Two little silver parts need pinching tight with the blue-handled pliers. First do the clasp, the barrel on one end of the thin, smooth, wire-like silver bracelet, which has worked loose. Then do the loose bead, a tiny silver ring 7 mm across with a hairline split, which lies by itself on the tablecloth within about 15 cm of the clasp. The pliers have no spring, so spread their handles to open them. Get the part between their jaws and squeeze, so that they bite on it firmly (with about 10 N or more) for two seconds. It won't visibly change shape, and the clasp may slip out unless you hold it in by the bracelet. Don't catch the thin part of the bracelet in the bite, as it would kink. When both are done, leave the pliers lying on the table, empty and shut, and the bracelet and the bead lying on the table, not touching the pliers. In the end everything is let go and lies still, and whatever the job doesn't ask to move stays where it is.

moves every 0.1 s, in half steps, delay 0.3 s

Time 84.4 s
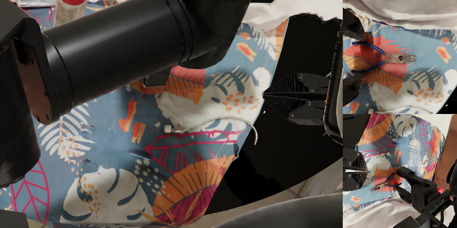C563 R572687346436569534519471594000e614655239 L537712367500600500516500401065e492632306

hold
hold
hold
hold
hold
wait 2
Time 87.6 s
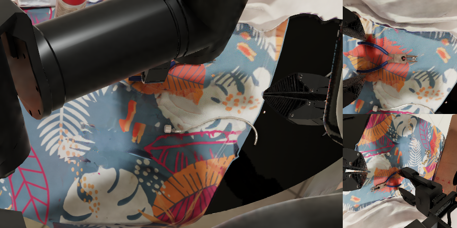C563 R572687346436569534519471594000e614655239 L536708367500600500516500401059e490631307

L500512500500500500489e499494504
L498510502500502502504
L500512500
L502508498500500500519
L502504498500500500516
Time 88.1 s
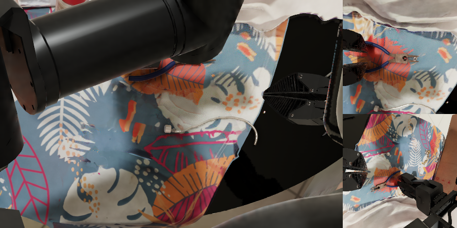C563 R571687346436569534519471594000e614655239 L535709367500600500516500401019e488630308

L502502498500500500525
L502502498500500500518
L502500498500500500511
hold
L502490498500500498489
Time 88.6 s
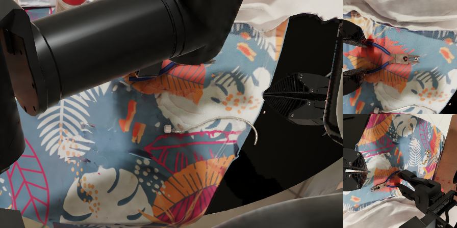C563 R571687346436569534519471594000e614655239 L535710367500600500516500401044e489630308

L502482498500500498489
L502484512500510500476
L503488527500522502481
L499494520500514502487
L500496518502512500495
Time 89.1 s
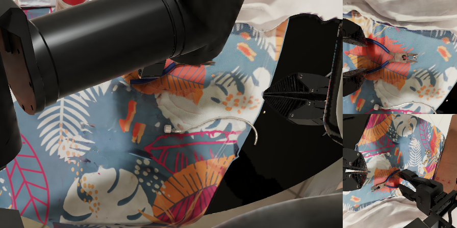C563 R571687346436569534519471594000e614655239 L536708367501600500514500401040e488630308

L504500517500516500500
L499500520500516500500
L497498520502514500500e496482512
L500498514502510500500e496484512
L496498518502510502500
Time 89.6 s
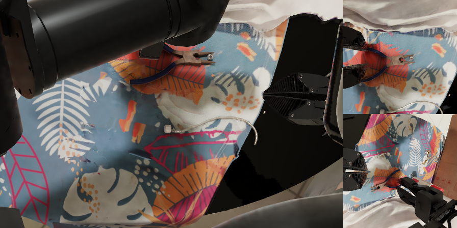C563 R571687346436569534519471594000e614655239 L537708372500600499499499400025e488627310

L498500516500512502500
L498498514500508502500
L499498508
hold
hold
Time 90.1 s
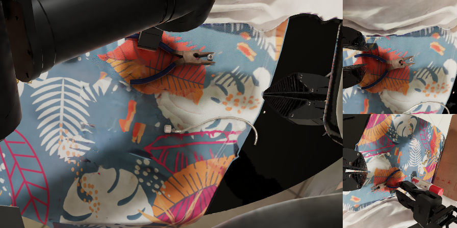C563 R571687346436569534519471594000e614655239 L537708375500600499488499401025e488624312

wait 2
L500508502500506500500
L501516504500510500500
L498514502
L498510498
L500508498500500500476
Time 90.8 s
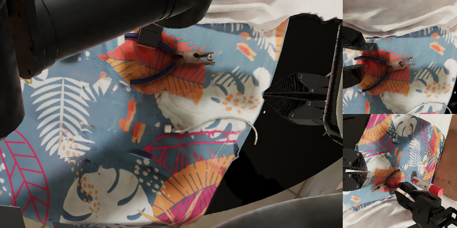C563 R571687346436569534519471594000e614655239 L538709376500600500485500401025e489624312

L500506498500500500476
L501502496500500500484
L501502496500500500493
L500502498500500500493
L498502500500498500493
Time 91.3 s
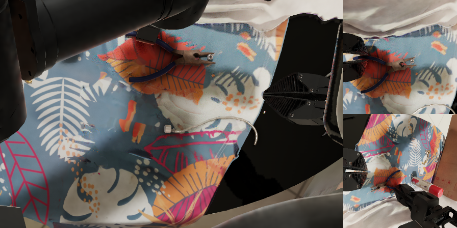C563 R571687346436569534519471594000e614655239 L537710376500600500483500401008e489624312

L498502500
hold
L492502499
L484500498
L472498496
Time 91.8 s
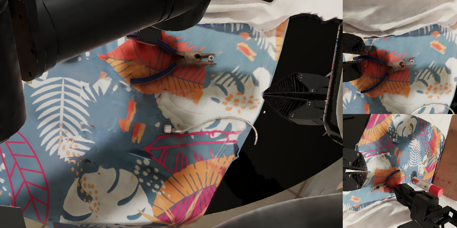C563 R571687346436569534519471594000e614655239 L538710376500600500483500401008e489624312

L470498496
L476498497
L482500498
L484502498
L490502499
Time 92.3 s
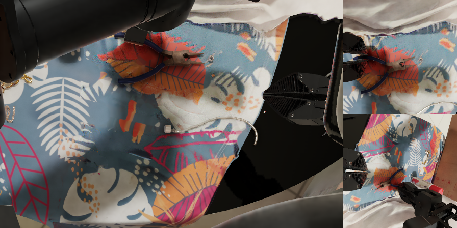C563 R571687346436569534519471594000e614655239 L533710376500600500484500401008e485624311

L496502499
hold
L498502498500500500514e495492505
L498502498500500500512e495490505
L496496499500502502520
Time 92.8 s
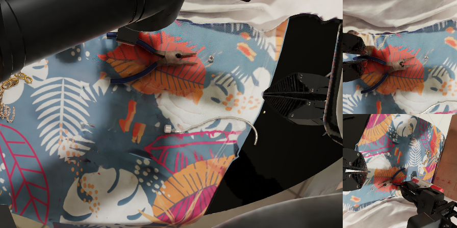C563 R571687346436569534519471594000e614655239 L531710375500600500484500401008e482625311

L498490500498500500514
L500486502500500500539
L502482502500500500533
L502488502500500498523
L501494504502500498508
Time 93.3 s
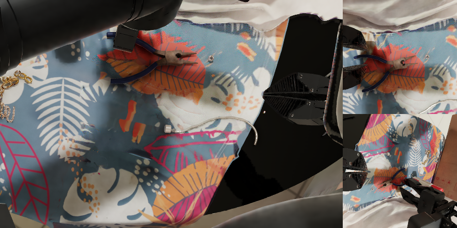C563 R571687346436569534519471594000e614655239 L530710375500600499484499401032e482623311

L502496502
L504496501
hold
hold
hold
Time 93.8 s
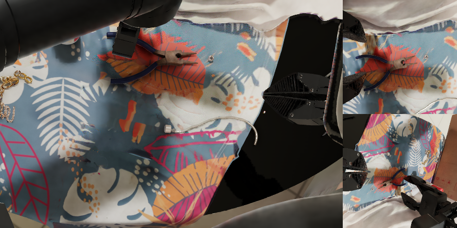C563 R571687346436569534519471594000e614655239 L530708375500600500484500401060e481623312

hold
hold
hold
hold
hold
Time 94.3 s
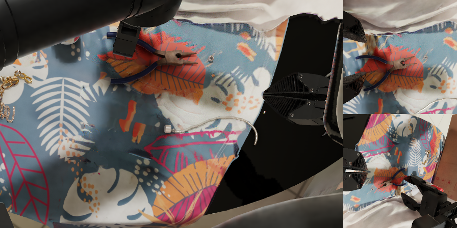C563 R571687346436569534519471594000e614655239 L530708375500600500484500401060e481623312

L499508490500490502533
L499516480500480502533
L506522467498474500525
L509522461498470498509
L510514471500476498500
L511510477500484498500
L508510489500492498500
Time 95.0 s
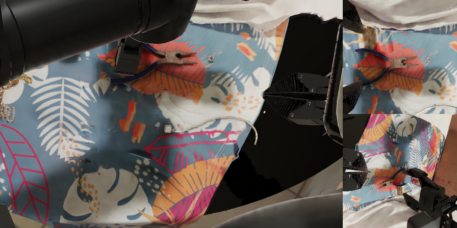C563 R571687346436569534519471594000e614655239 L529711371499600500500500400092e482625310

L507514495
L504512499
L504510499
L504498499498500498486
L504488499498500498486
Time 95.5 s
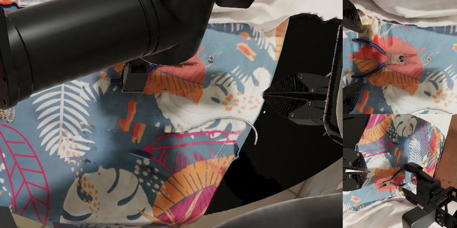C563 R571687346436569534519471594000e614655239 L530714368499600500510500401093e483629308

L504484501500500500474
L502486502500500500481
L502488500500500500474
L500490500500500500482
L500496500500500500477
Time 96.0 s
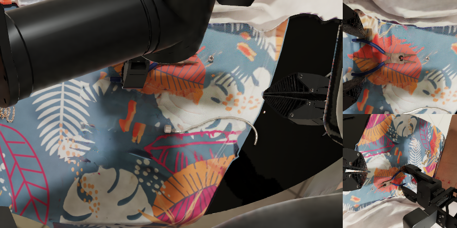C563 R571687346436569534519471594000e614655239 L531712367500600500510500401072e483628308

L498500500500500500484
L500500500500500500488
L500500500500500500488
L500500500500500500488
hold
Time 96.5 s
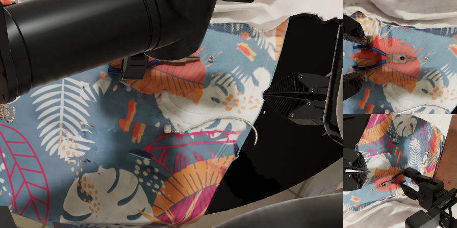C563 R571687346436569534519471594000e614655239 L531711368500600500510500401052e483628309

hold
hold
hold
R500500500500500500530 L500500498500500500525
R500500500500500500530 L500500498500500500525
R500500500500500500524 L500500498500500500520
R500500500500500500509 L500502500500500500508
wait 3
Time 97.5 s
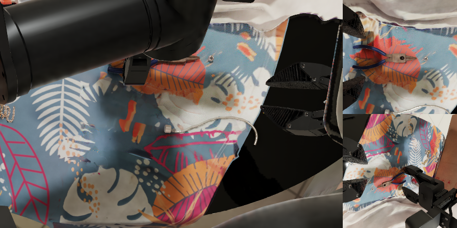C563 R571687346436569534519471594028e614655239 L531711368500600500510500401075e483628309

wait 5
L500486500
L500474500
L520446505
L539426507
L557416512
L557418512
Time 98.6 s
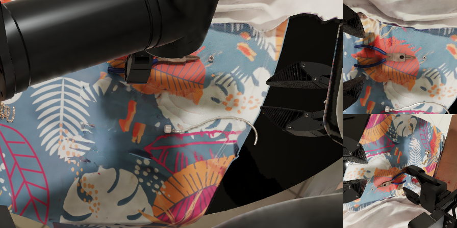C563 R571687346436569534519471594028e614655239 L531708367500600499511499401075e483626310

L533452506
L509484505
L496502499
hold
hold
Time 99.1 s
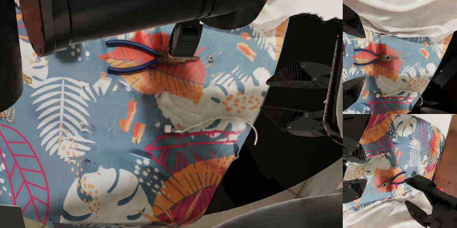C563 R571687346436569534519471594029e614655239 L542692369501600500510500401075e488618315

hold
hold
hold
hold
hold
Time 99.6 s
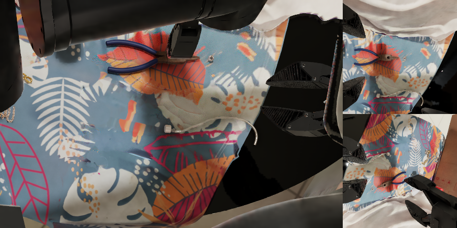C563 R571687346436569534519471594029e614655239 L542692369500600500510500401075e489618315

hold
hold
hold
hold
hold
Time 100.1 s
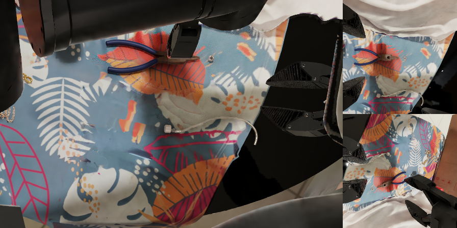C563 R571687346436569534519471594029e614655239 L542692369500600500510500401075e489618315

hold
hold
hold
hold
hold
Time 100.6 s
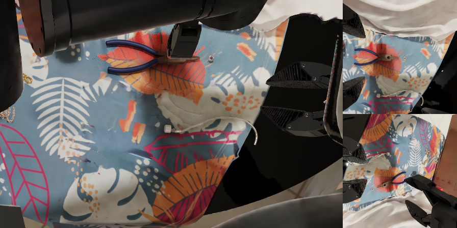C563 R571687346436569534519471594029e614655239 L542692369500600500510500401075e489618315

done
